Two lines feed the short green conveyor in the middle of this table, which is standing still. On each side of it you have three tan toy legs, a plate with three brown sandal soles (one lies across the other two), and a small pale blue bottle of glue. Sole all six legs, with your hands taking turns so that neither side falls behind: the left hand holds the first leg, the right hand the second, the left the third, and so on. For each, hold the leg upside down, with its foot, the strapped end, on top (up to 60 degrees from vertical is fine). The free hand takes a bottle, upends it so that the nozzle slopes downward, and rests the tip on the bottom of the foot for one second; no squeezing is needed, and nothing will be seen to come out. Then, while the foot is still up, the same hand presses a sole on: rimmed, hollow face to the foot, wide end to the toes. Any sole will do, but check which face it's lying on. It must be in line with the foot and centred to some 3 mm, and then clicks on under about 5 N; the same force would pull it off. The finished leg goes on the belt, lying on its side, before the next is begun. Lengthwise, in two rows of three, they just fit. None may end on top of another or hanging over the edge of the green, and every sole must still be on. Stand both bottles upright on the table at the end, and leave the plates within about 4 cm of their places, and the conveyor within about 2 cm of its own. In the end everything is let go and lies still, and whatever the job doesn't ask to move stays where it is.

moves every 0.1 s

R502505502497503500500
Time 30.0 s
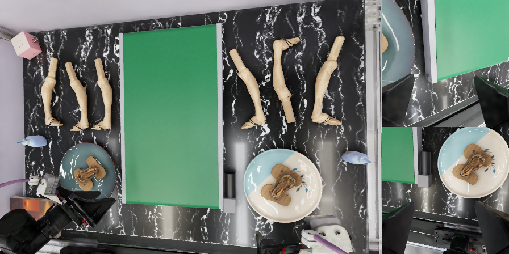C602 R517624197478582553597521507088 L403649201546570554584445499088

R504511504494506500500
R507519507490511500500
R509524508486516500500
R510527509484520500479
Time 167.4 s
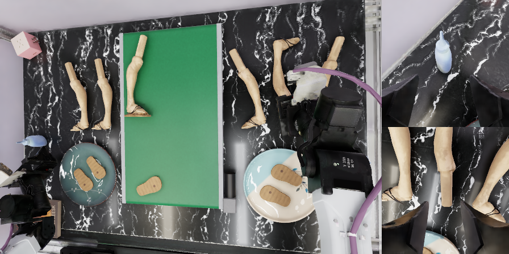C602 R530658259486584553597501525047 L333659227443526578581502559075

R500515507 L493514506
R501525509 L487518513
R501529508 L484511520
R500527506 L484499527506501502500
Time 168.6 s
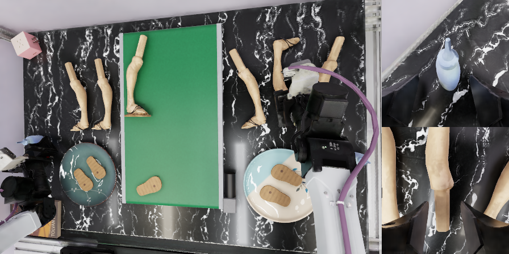C602 R530670264486582555597500525047 L324670235443530576580501560075

R499519491497501500500 L494491515504501502500
R499517492497501500500 L495491512504501502500
R499513492 L496492509503501502500
R499511492 L498492508503501502500
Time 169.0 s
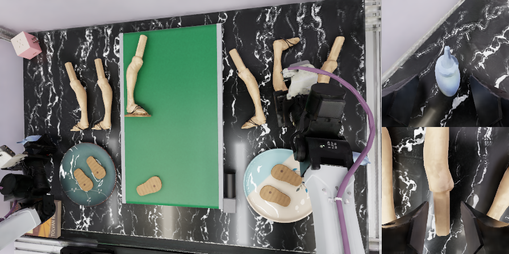C602 R531672264486582555597500524047 L323670237443530576580501560075

R499510491 L498490508503501502500
R499510491 L498490508503501502500
R498509491 L498490508503501502500
R499505495 L498491507503501502500
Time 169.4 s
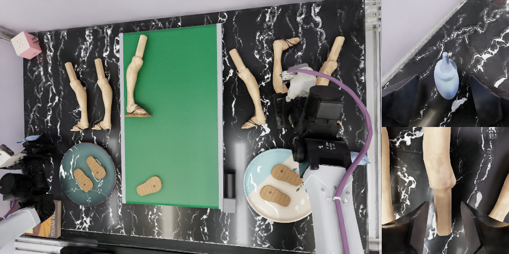C602 R530675262486584553597501524047 L323669238443528577580501559075

R500502498 L499494504
L500496502
hold
hold
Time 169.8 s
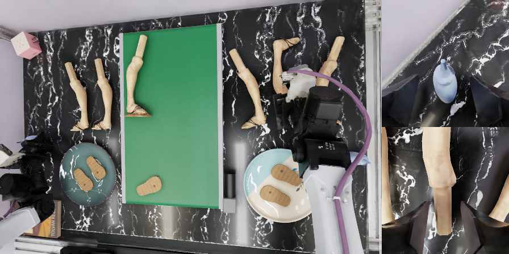C602 R531675261486584553597501523047 L323668239443526578581501559075

hold
hold
R500500500500499500460 L500501500500500500460
R500500500500499500460 L500501500500500500460
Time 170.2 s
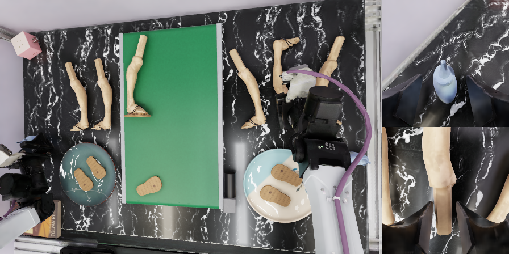C602 R531675261486584553597501523034 L323668239443526578581501559065

R500500500500499500467 L500501500500500500460
R499500500500499500480 L500501500500500500462
R499500500500499500480 L500500500500500500467
R499500500500499500480 L500501499499500500471
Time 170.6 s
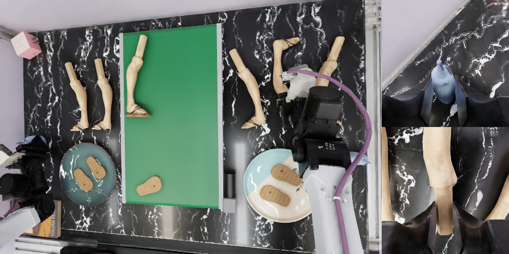C602 R531675261486584553597501523021 L323668239443526578581501559030

L500501499499500500471
L500501499499500500471
R499488500 L500488499
R499476500 L500475500499501501490
R498458495502496500490 L506458497496505505490
R496440491505493501490 L512442496495509510490
R490436480510488501490 L522446492494512515490
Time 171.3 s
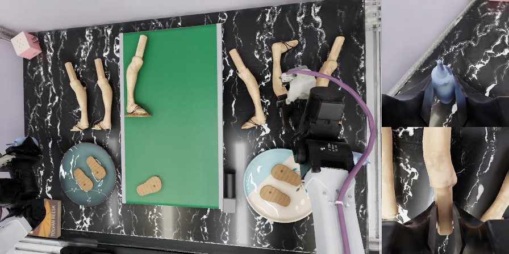C602 R530671259485585550597501526021 L323655238444524580583506556030

R485435474516483502490 L529459488491514517490
R486449476515484502490 L530484489489513514490
R484463474516483503490 L534498484486513514490
R483471476517481503490 L535500480485513515490
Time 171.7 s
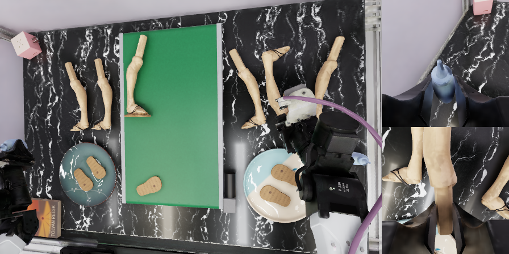C602 R527660249477580555592500539021 L330644237451519585586522545030

R484478478515483503490 L531500481487512513490
R482472478518482503490 L532492482490513515490
R481468481522481504490 L532491481491513516490
R483472483520483504490 L530500482490511513490
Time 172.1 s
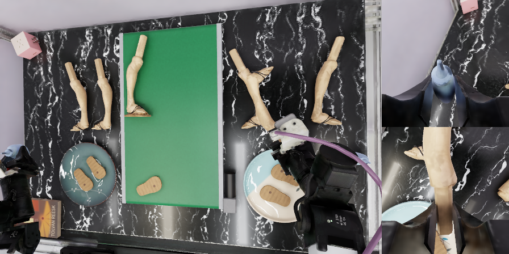C602 R523660239468576557587500550021 L338639234457518589587535535030

R481472479520481504490 L533498481490512515490
R479472480521480504490 L532496481490512516490
R480477482518482504490 L528502481490510514490
R477478477518481504490 L529499480491511516490
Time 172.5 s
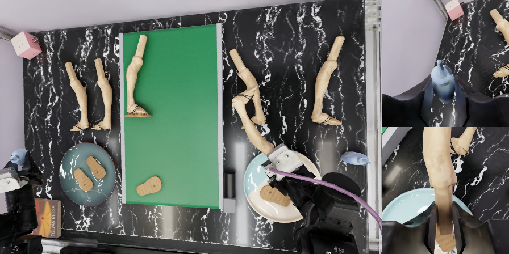C602 R519657228456567560578496563021 L349633231468516594584550520030

R476477476520479505490 L529501480491511517490
R479481478517482504490 L525505481491509515490
R477480474518480505490 L526502480492510517490
R475480474519479505490 L526501480491510518490
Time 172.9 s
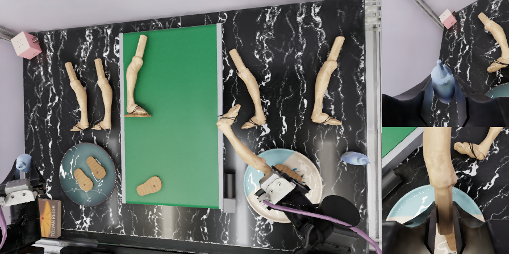C602 R514655220445559559568490573021 L358628227478514596578562509030

R477484476516481505490 L522506481491508516490
R475484472516480506490 L525503481492509517490
R473483470517479506490 L525504481492509519490
R476487472515482506490 L521506483492507517490
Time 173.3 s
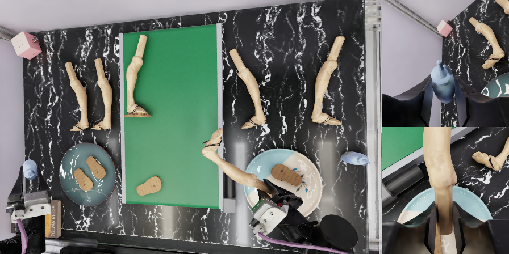C602 R509654211435550557557483581021 L367624224487514598568574498030

R473487468515480507490 L523503482493508518490
R472488466515479507490 L523502481493508520490
R475491469512481507490 L519503483493506517490
R473492463512480508490 L522499483495507518490
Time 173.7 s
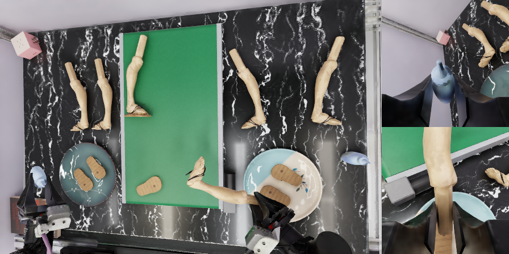C602 R504653203425541552545473585021 L376623220496516599554583489030

R471492460513479508490 L521496484495507520490
R474494464510481508490 L519495487496506517490
R472494460510480508490 L522489486497508519490
R471494459511479509490 L523485485499508520490
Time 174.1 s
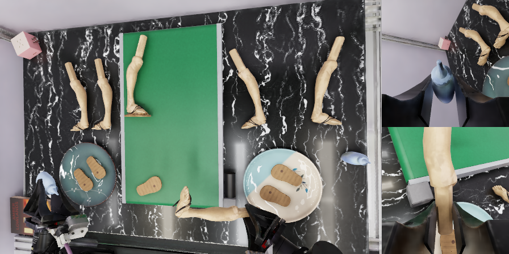C602 R498653194417534545532464588021 L384622216503519598538590481030

R475496464508483509490 L519488487499506517490
R476495464507484509490 L521488486499507518490
R476493466506485509490 L521488486499506520490
R480494472503488508490 L529485484499509524490
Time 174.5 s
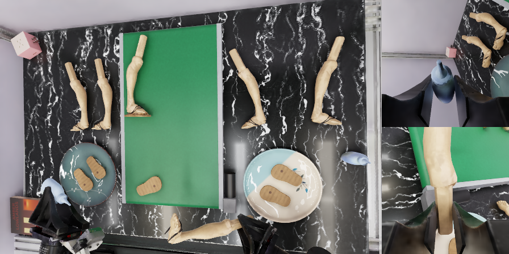C602 R494653187412528538523456587021 L393618212512520597520595478030

R483496477500490508490 L533484483499510525490
R488495485498493507490 L531486483499509527490
R490495488497494507490 L530489483498508528490
R491496488497495506490 L529492483498508529490
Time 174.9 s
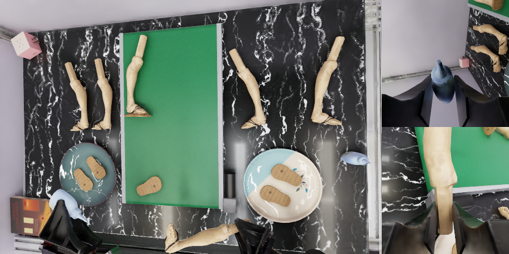C602 R493652185410527536521454586021 L406612207521524595495597477030

R491496488497495506490 L528491484499508529490
R492496490497496505490 L527491484500508529490
R494496493498497504490 L527492484500508530490
R497498496499498503490 L528491483500508530490
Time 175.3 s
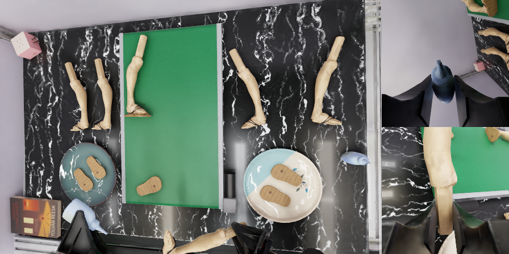C602 R491651182408523532519457588021 L418610203526531591467592478030

R499499498 L528491484500507530490
L527493484500507530490
L526494484501507531490
R502501502 L525495484501507531490
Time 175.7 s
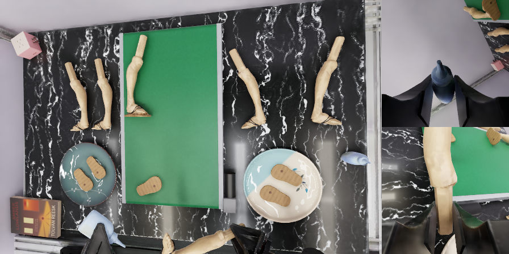C602 R490651182407522530519458589021 L431607199528538588443581483030

R502501502 L525495484501507532490
R501501502 L524495484501507532490
L524495484501507532490
L521496485501506530490
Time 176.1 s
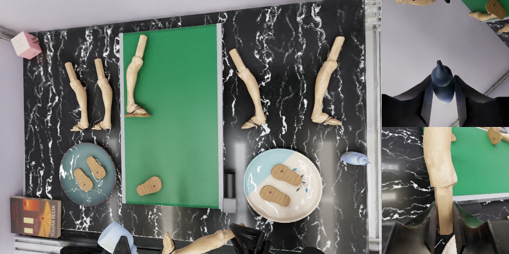C602 R490651182407522530519458589021 L441605195527545585426566489030

R501500502 L517496487502504528490
R501500502 L511497489502503524490
L503498491502501520490
L500497492503500516490
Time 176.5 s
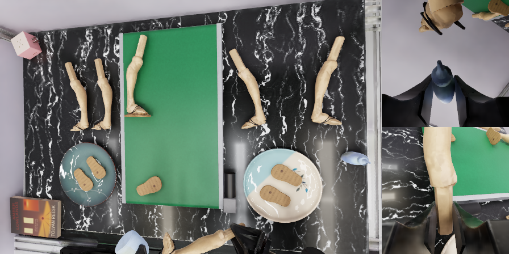C602 R490651182407522530519457588021 L450605192523552582413549493030

L498496493503499513490
L499496494503499511490
L499496494503499509490
L499496494504499509490
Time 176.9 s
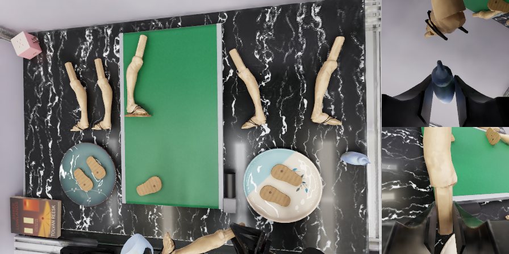C602 R490651182407522531519457588021 L453604190521554582410544494030

L500495494504499508490
L500495494504499508490
L497495496504498506490
L494495497504498506490
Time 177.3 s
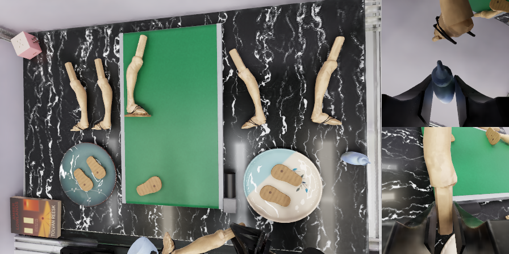C602 R490651182407522531519457588021 L455604189520554582409541496029

L492496497504498505490
L492495497504498504490
L492495498504498504490
L492495498504498504490
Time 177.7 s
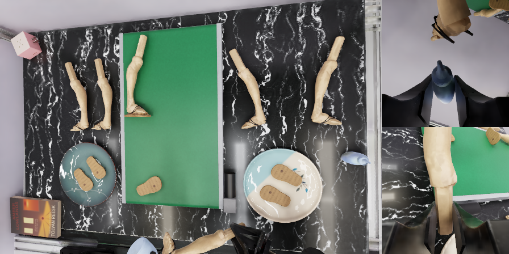C602 R490651182407522531519457588021 L454604189519554582408539496029

L493496498503498503490
L495497499502498502490
L497498500
hold
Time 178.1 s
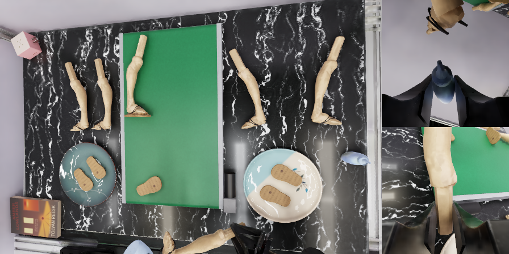C602 R490651182408522531519457588021 L453603189516552584407537495029

hold
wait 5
L498501511
L495503523
L495506531
